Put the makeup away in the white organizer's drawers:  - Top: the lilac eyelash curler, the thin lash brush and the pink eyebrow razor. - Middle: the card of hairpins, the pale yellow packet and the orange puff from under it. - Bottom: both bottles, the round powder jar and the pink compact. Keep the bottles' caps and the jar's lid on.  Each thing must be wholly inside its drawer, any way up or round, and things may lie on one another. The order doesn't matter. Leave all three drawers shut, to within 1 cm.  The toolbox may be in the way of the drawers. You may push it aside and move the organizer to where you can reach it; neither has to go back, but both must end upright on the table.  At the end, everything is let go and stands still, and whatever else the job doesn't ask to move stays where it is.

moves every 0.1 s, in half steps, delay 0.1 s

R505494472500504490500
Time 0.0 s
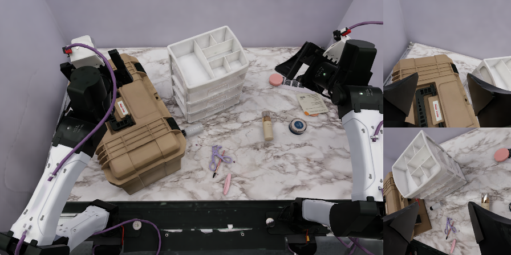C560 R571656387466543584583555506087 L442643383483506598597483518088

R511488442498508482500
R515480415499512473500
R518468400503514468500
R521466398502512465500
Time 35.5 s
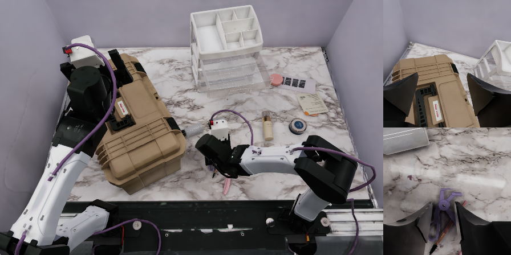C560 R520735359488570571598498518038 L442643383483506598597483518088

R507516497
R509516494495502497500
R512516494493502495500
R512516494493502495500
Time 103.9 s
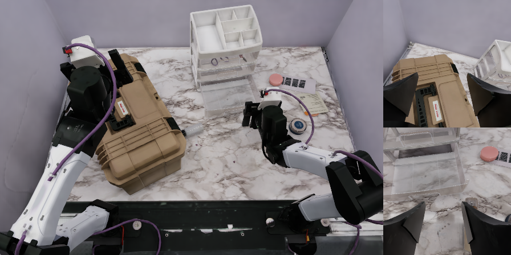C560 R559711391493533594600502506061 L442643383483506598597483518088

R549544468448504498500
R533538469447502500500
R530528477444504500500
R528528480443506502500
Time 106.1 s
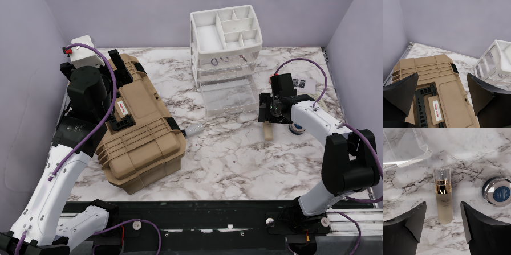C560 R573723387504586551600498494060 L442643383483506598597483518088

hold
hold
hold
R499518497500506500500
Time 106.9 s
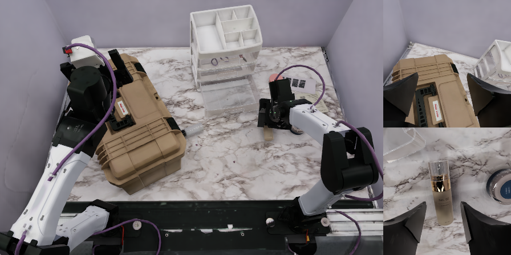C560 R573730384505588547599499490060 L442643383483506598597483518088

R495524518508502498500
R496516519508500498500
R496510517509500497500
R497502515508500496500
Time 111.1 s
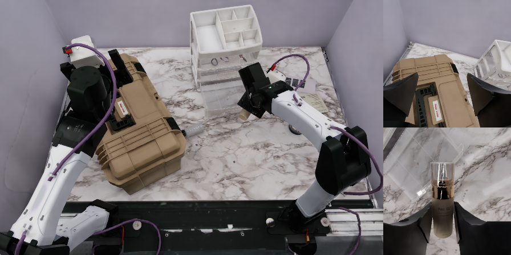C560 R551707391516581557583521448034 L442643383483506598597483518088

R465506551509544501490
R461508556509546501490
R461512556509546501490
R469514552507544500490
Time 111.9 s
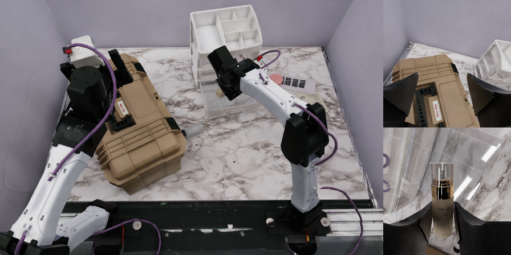C560 R535705410527577558555537425034 L442643383483506598597483518088

R493536532510548500490
R496540534513552502490
R500552529517556504490
R510568514508542498490
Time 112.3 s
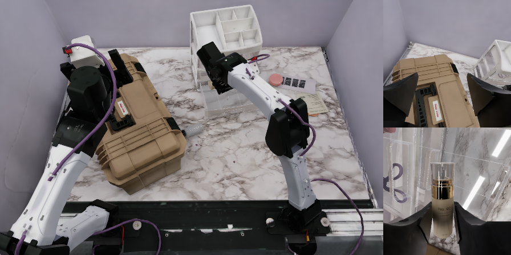C560 R530707417533576556535546418034 L442643383483506598597483518088

R515570513505528493490
R517570514502516489490
R515570517502510489490
R515574520502508489490
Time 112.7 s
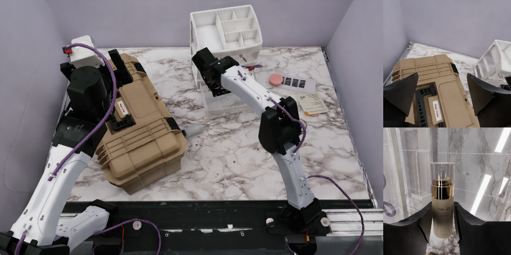C560 R529714420537576554523549416034 L442643383483506598597483518088

R518580517499506487490
R521578512499506484490
R525572510499506484490
R526564508499506484490
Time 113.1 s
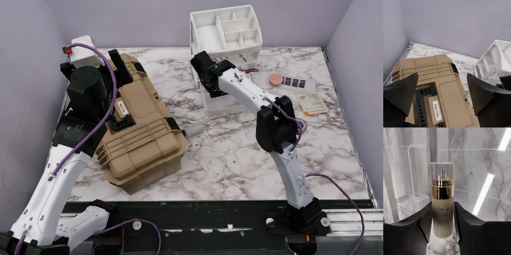C560 R527719422537575554522550416034 L442643383483506598597483518088

R529558508499506484490
R527556506496506485490
R530558506496506485490
R528558505496504485490
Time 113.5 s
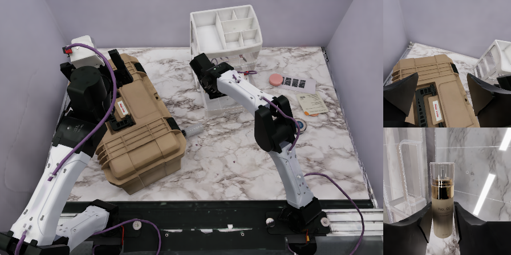C560 R527723423537575555522550416034 L442643383483506598597483518088

R527550504497504486490
R527544504497504486490
R527544499496504485514
R529546496494504484510
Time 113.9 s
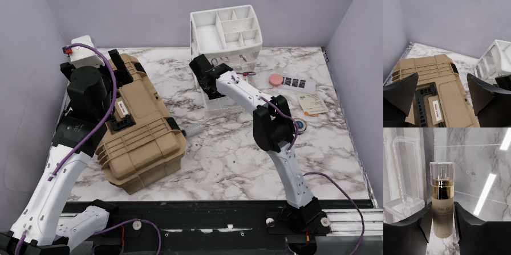C560 R526724424537575555522551417034 L442643383483506598597483518088

R529544496494504484510
R529544496494504484500
R528544495494504484500
R522536493494502488500
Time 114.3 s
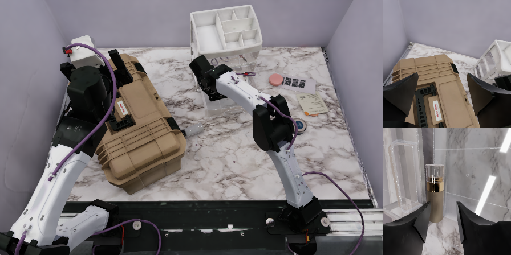C560 R528726424539574555522550416044 L442643383483506598597483518088

R513520492496500492500
R505504496
R499498497
hold
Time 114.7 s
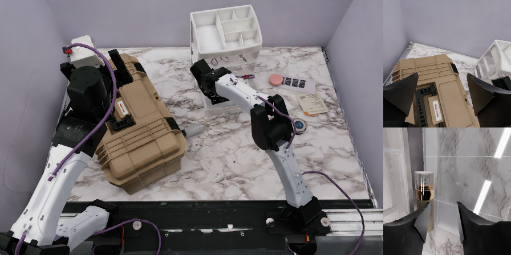C560 R530730423543573553523548415044 L442643383483506598597483518088

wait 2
R499486497
R501476496
R501456488
R502436482
R506416477
R504396476
R500378478507500507500
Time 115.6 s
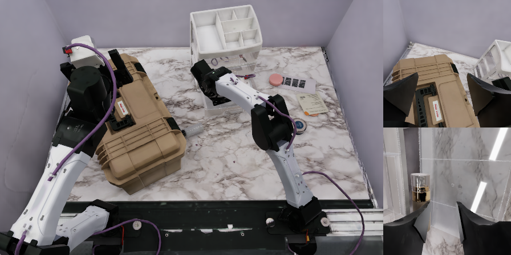C560 R532728420546574549525543413044 L442643383483506598597483518088

R496368481510500510500
R491386484514484505500
R486406488514468500500
R481430489515454496500
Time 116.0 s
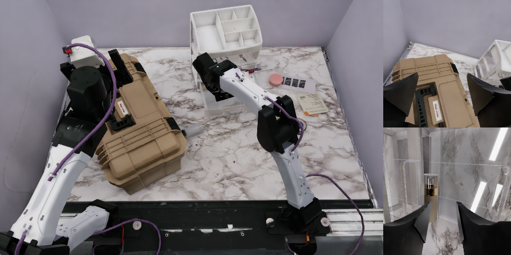C560 R534718418544573552527544414044 L442643383483506598597483518088

R472444495517446492500
R460446502521442495500
R451446505521440498500
R443442505522438500500
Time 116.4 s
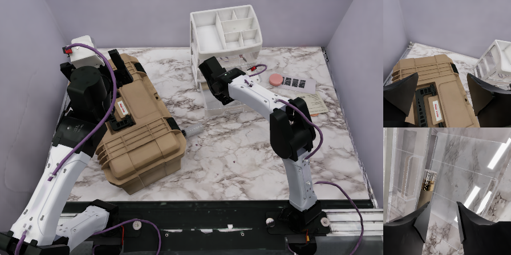C560 R535716415537570561548542423044 L442643383483506598597483518088

R437440503523436501500
R435440499523434501500
R433440498524432504500
R430438496524432504500
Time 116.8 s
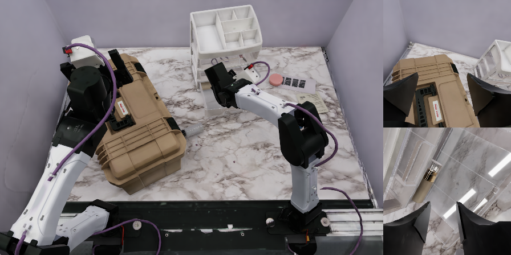C560 R532716413522565573571540442044 L442643383483506598597483518088

R430438496524432504500
R430438496525432505500
R431438494525432505500
R434438491525432505500
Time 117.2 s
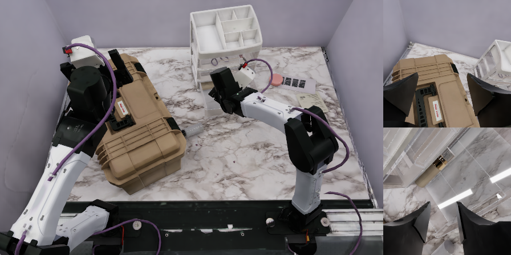C560 R528716410503562578586539466044 L442643383483506598597483518088

R437436493525432505500
R440434492525432505506
R440434492527430506506
R442434489527432506505
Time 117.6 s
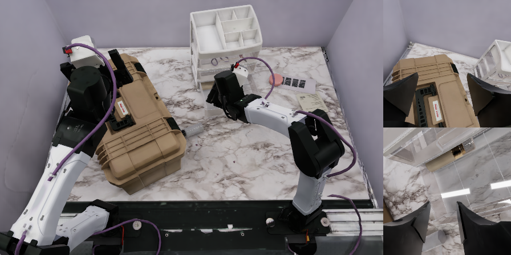C560 R523715407485560578592537490047 L442643383483506598597483518088

R441436486527430506500
R441434484527430506500
R442432482527430506500
R441434479527430506500
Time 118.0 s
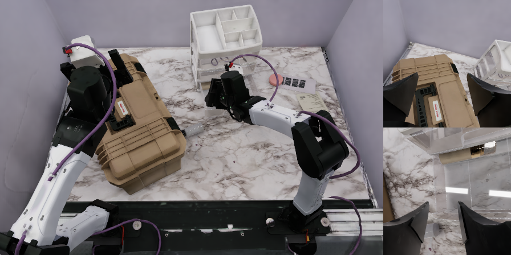C560 R519715405464558573592533520050 L442643383483506598597483518088

R443434478527430506500
R445438474526428508505
R446440473524428507505
R444440471524428507505
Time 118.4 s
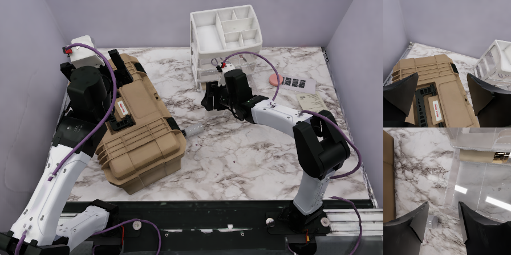C560 R515714401446556563584529546054 L442643383483506598597483518088

R447442471524428507500
R446444470523428506500
R446446473523428506500
R446452470521428505500
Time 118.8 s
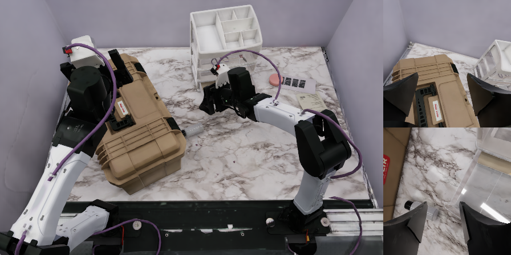C560 R512712398434554552571525566056 L442643383483506598597483518088

R448466467519428504500
R451476462516426501500
R453478458515426503500
R453478458515428503500
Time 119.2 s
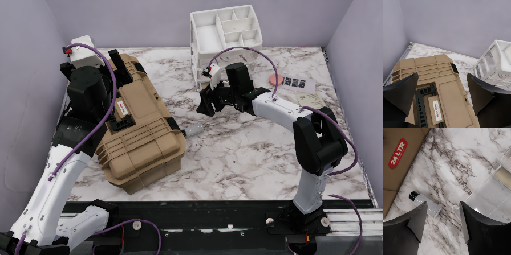C560 R507712394423555532547516587056 L442643383483506598597483518088

R456480455514428505500
R456482451512428504500
R456486448511428502500
R455490442511428502500
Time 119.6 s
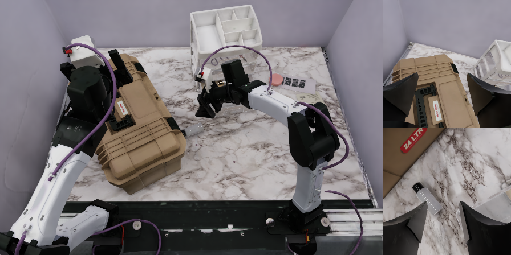C560 R505714391419557514523510597056 L442643383483506598597483518088

R452492436508426503500
R453496434507426505500
R456498433505426503500
R460500434505428503500
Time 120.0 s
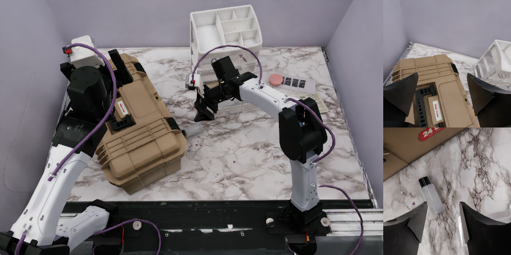C560 R501717387422562493494503600056 L442643383483506598597483518088

R463502433502430504500
R469492440498446506500
R473492445495450507500
R476490450495452507500
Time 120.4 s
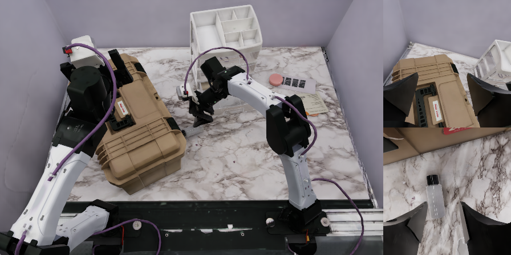C560 R499721382430568476469501595056 L442643383483506598597483518088

R474488460496456509500
R477492460493468510500
R482494459490480510500
R479492466489488512500
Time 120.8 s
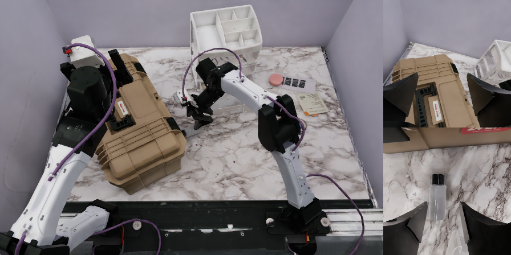C560 R499723381435569468456500590056 L442643383483506598597483518088

R476494471491492513500
R476496471489492512500
R476496471488494511500
R474490475489494512500
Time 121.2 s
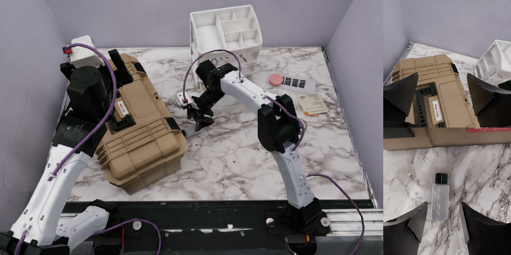C560 R499724380436569467454500589056 L442643383483506598597483518088

R474488475489494512500
R474488475489496512500
R474488475489496512500
R475486476489496512500
R481488482489498512500
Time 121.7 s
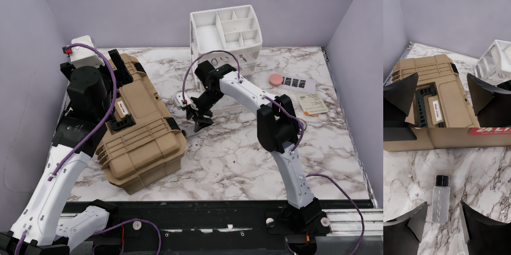C560 R498724379436569465452500588056 L442643383483506598597483518088

R488490489492498509500
R495492494494500505500
R498494499
R499492502
